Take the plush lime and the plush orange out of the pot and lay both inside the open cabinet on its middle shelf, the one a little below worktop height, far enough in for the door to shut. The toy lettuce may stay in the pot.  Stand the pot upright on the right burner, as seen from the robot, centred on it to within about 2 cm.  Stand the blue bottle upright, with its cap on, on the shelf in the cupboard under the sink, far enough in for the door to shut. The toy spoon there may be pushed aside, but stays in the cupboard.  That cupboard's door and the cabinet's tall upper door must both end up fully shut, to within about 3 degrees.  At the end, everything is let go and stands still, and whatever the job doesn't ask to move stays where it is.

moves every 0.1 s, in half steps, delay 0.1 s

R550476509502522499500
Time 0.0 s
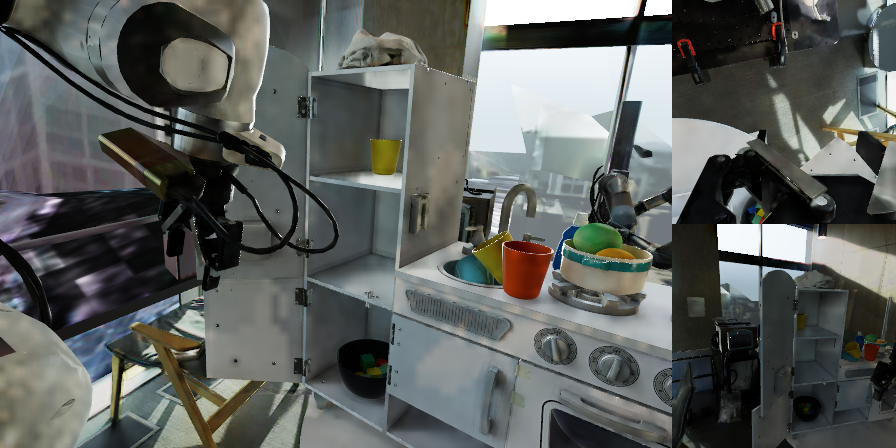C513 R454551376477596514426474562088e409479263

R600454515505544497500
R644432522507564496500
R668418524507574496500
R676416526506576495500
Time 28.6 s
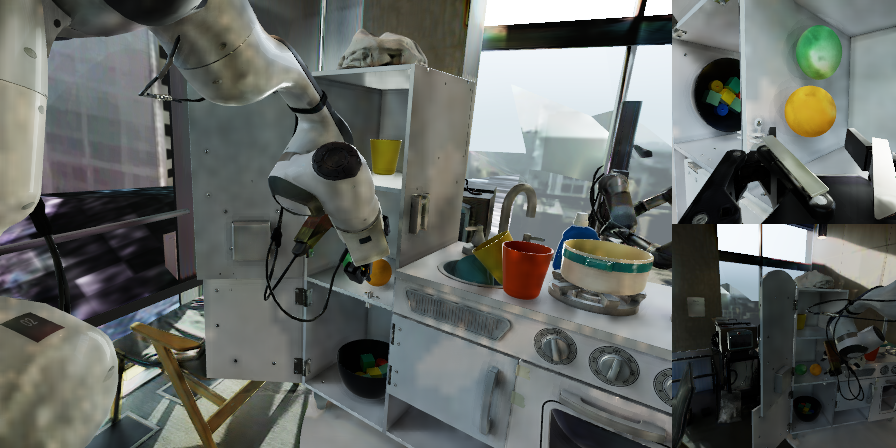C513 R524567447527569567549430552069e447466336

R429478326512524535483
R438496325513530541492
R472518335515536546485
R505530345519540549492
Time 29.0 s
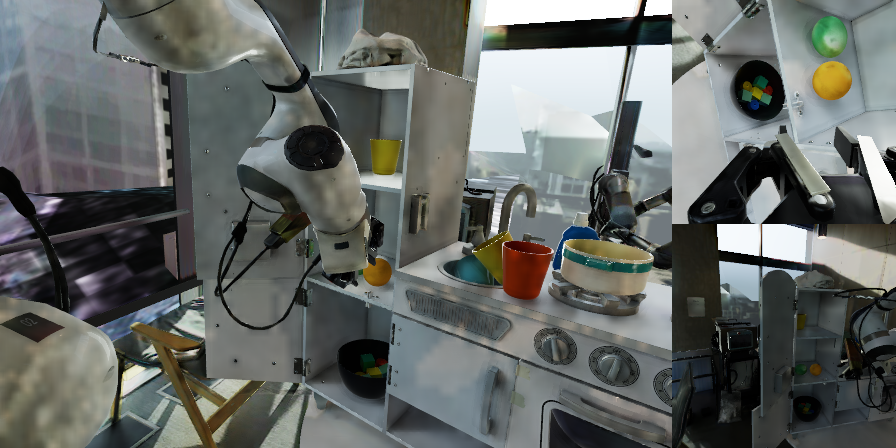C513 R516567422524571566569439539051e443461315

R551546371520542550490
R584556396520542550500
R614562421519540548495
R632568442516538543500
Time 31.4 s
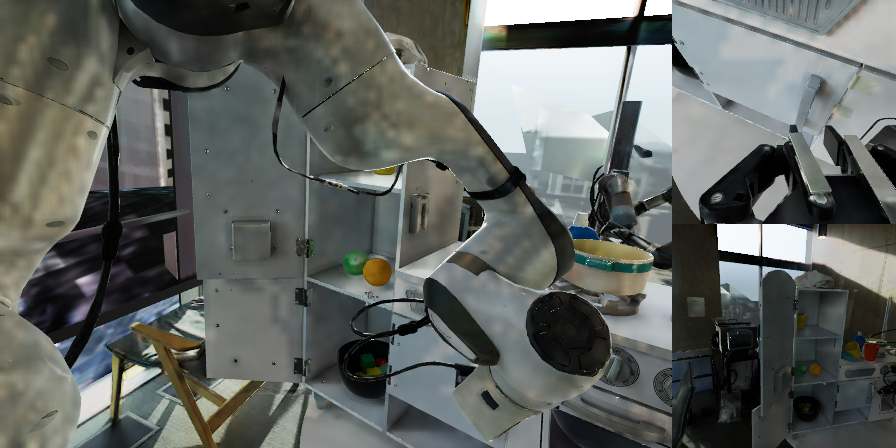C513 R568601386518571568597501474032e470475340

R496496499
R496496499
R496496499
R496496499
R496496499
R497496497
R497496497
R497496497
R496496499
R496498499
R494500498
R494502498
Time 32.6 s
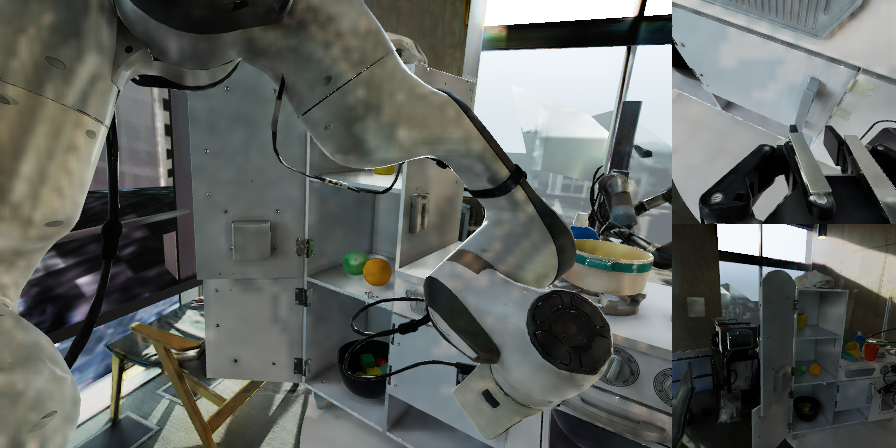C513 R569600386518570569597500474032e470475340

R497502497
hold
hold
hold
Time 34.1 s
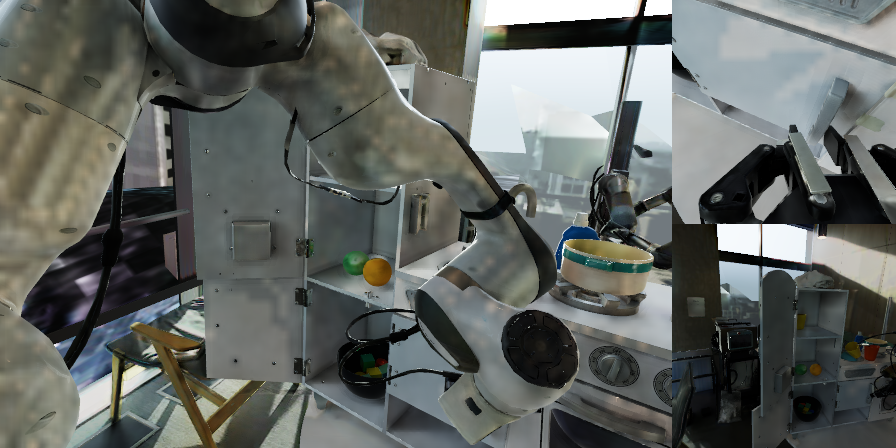C513 R567609394518570569597501474032e473480346

R515518513
R516518511
R514516508498500499468
R511512505498500499468
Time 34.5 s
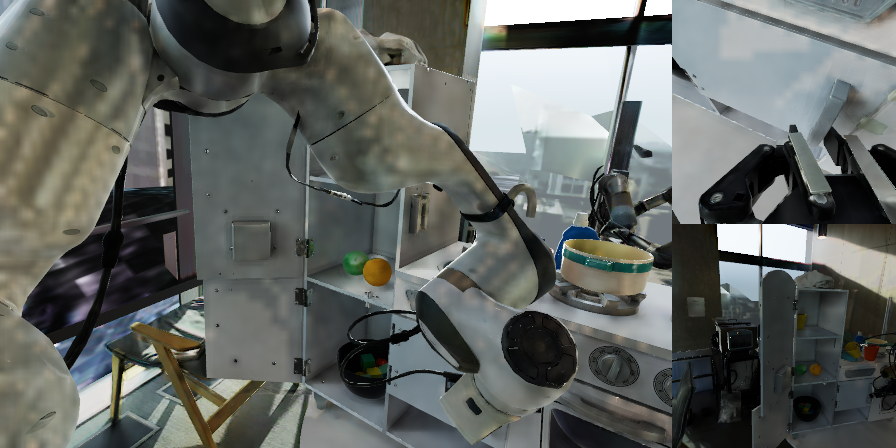C513 R568610395518571569597500474030e474481347

R508508502500500500471
R501502502500500500481
R498500501502500501484
R496500499501500502484
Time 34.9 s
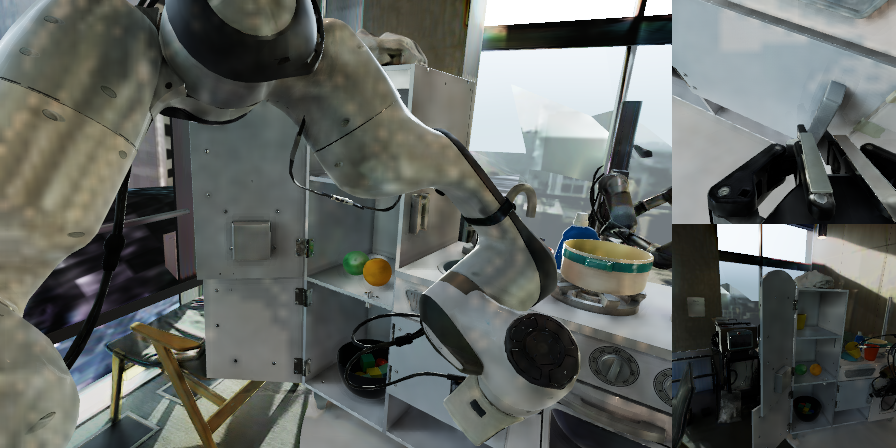C513 R570611395518571568597500474017e475482348

R496500499501500502484
R496500499
R496500499
R496500499
R496500499
R496500499
R496500499
R496500499
hold
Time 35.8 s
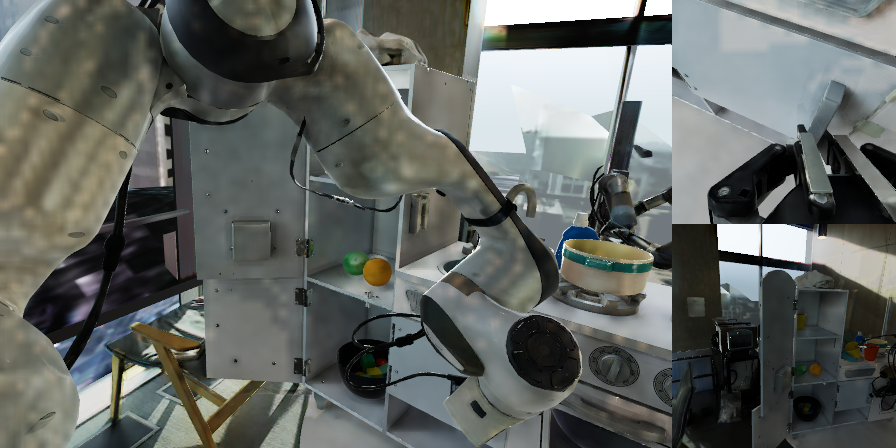C513 R570611395518570569597500474017e475482348

hold
hold
hold
hold
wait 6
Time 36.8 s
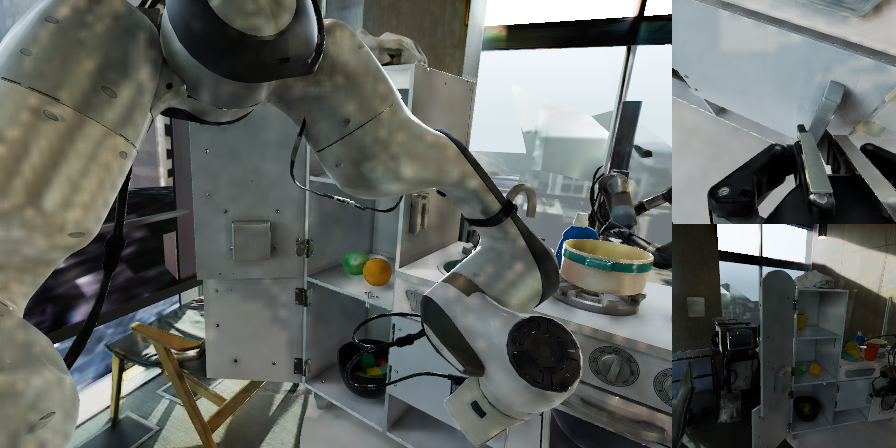C513 R570611395518570569597501474017e475482348

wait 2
R488500492498502499490
R480498484
R458500466498508499490
R437500452499512498490
R419500444499516498490
R409500443497516495490
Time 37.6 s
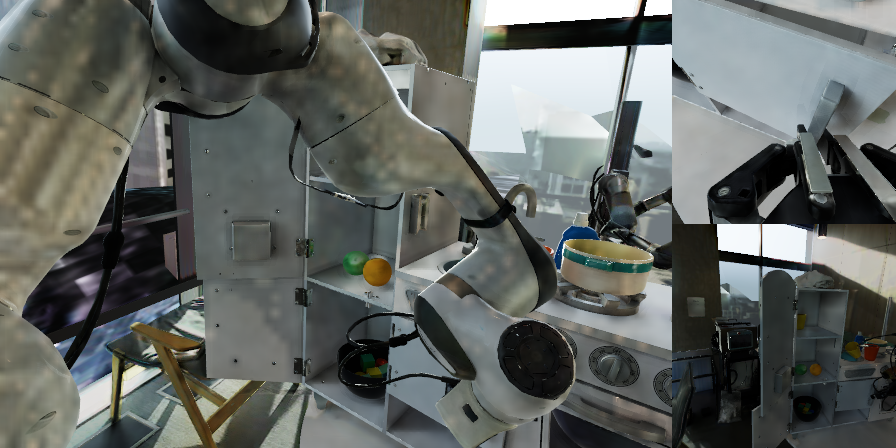C513 R565611391520570569595503469017e472479346

R399500447495514494490
R395500452495514494490
R391500461495514494490
R389500467495514494490
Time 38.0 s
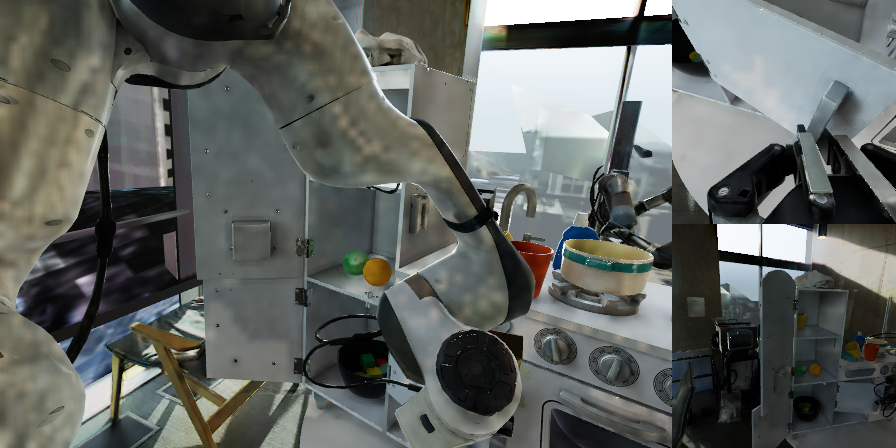C513 R554611385526570566592503460017e467473340

R386500476495512494490
R384500482495512494490
R383498492495510496490
R382498498495510496490
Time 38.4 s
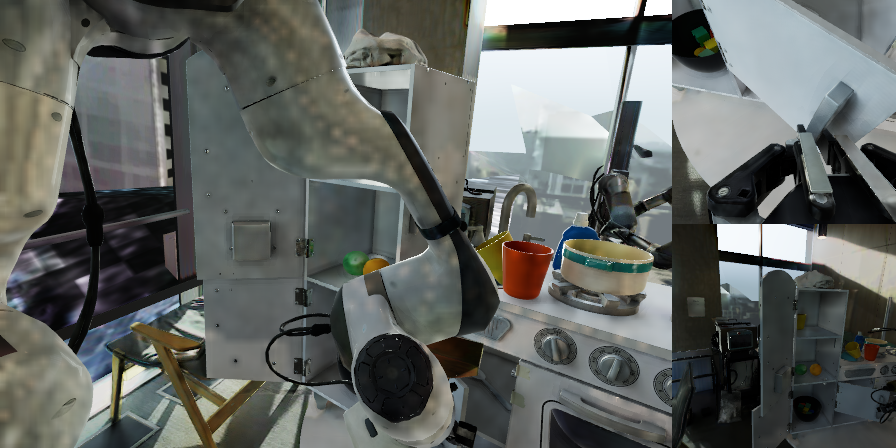C513 R541612382533570564587503452018e461469335

R383498507495510496490
R383498515495508496490
R394498520495506496490
R405498524495504496490
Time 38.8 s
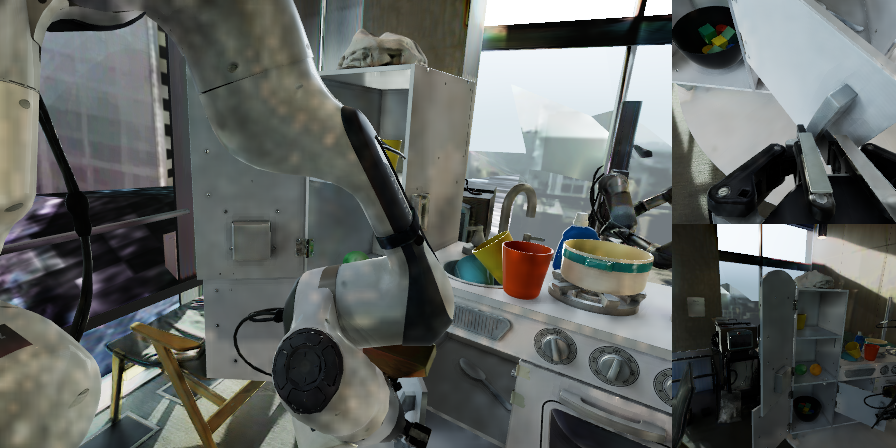C513 R527612382538570561583503445017e456466330

R434498520495500496490
R449498518492496498490
R457496516492492498514
R460496515492490498507
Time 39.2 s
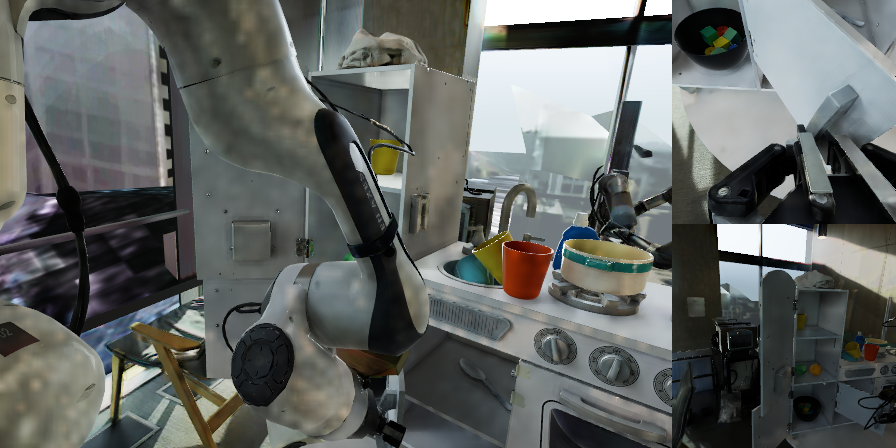C513 R523612383542569559580503440017e454465328

R461496513492490498507
R469494512492492498500
R490488512
R503484509
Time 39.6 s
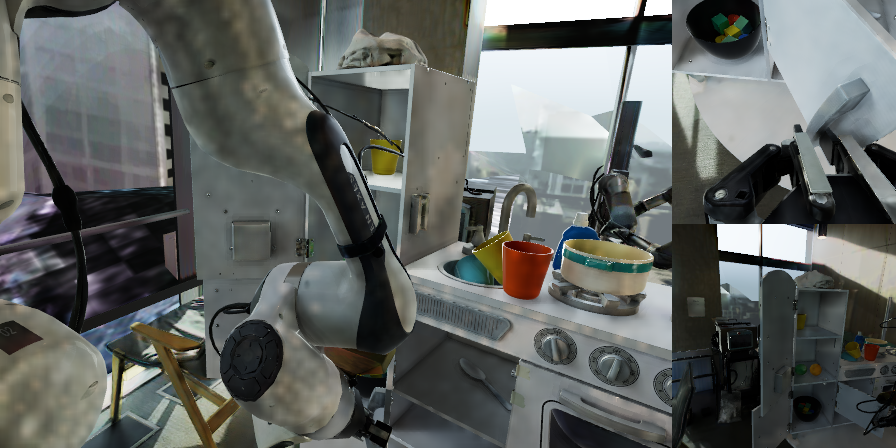C513 R517614383538572559583501444024e453464328

R510484509
R512482510
R512484510
R510486509
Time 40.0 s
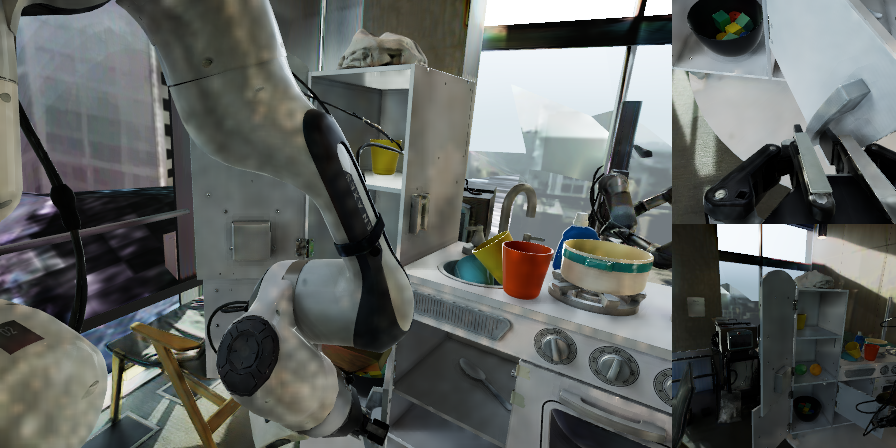C513 R517613383539572558583500444024e453464328

R510488509
R509490511
R509492511
R509492511
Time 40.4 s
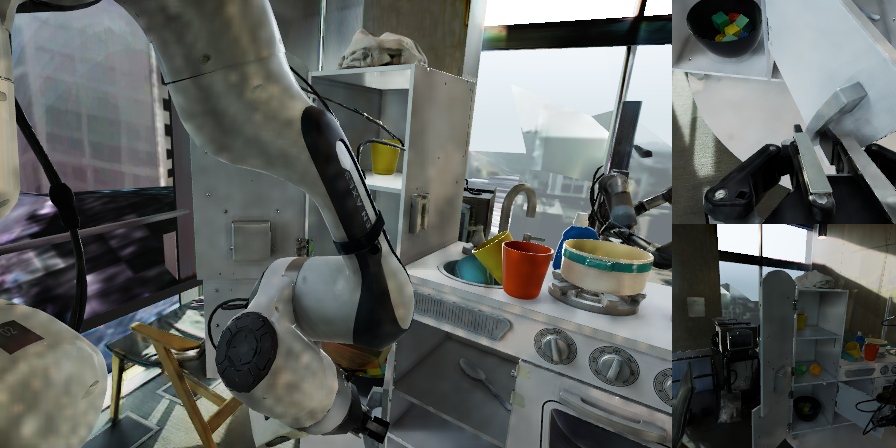C513 R517613383539572558583500444024e453464326

R509492511
R495492490498494501500
R481492471493486504500
R469494451489480507500
R458496433486480511500
R466496419488478513500
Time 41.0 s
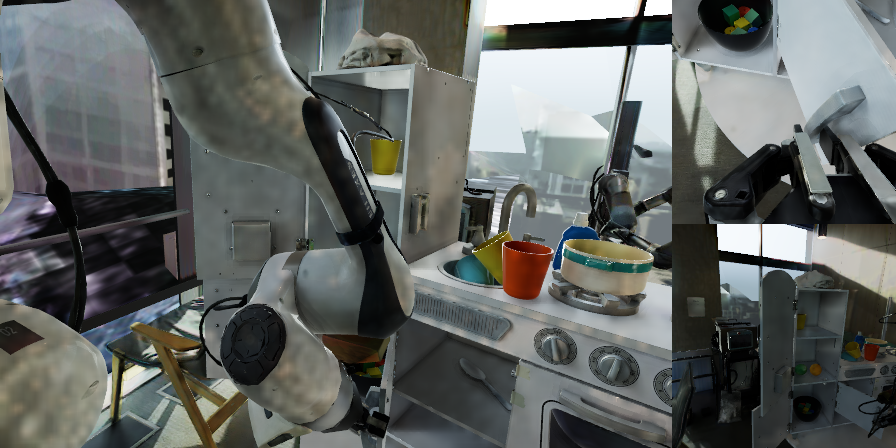C513 R515611381533575558588497453024e451463322

R481494411488476511500
R508486412493472510500
R525480416496468507500
R533460426498470508500
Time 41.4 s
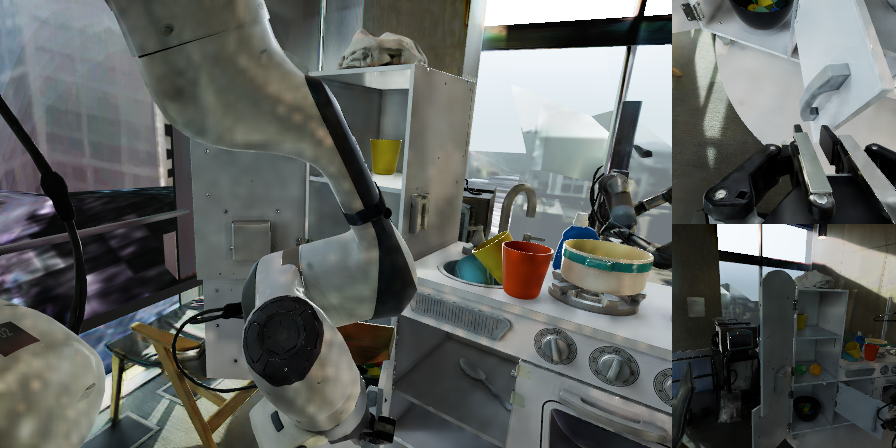C513 R515608372521579558596496471024e449461313

R529444440502472509500
R514408467503484511500
R504380487503494511500
R506360502503504509500
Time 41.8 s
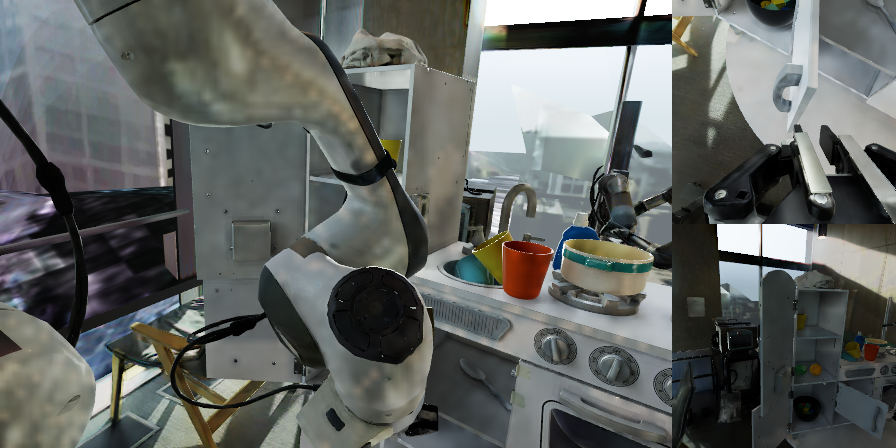C513 R523596367512580559599496485024e442461300

R512348508504510507500
R533360508503518509500
R553376505503522511500
R575390508502524513500
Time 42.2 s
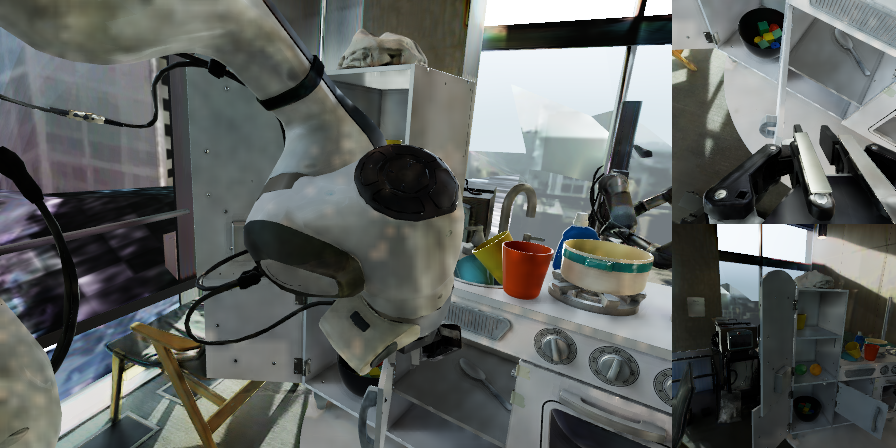C513 R530569371517577562598493481024e428463289

R589400510502522515500
R597408512499522516500
R602414514497522518500
R610422516497524518500
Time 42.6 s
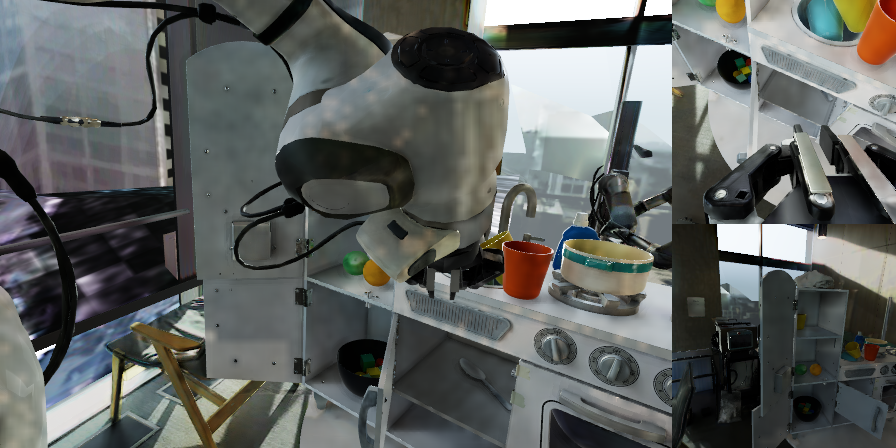C513 R543546375525572565596493471024e425463290

R617430521496526520500
R628446532494528519500
R639460544494530519500
R648490563494534519505
